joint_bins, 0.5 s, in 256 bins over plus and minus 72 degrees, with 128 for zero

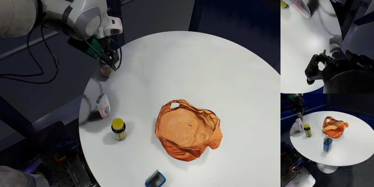R joints 17 10 12 -123 -1 131 9, 491 268 75, 0 0 -100, -38 93 0, 84. Camera 286 -314 770, 30 44 -85, 83 -55 0

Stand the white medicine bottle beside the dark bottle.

128 128 128 128 128 129 128 244
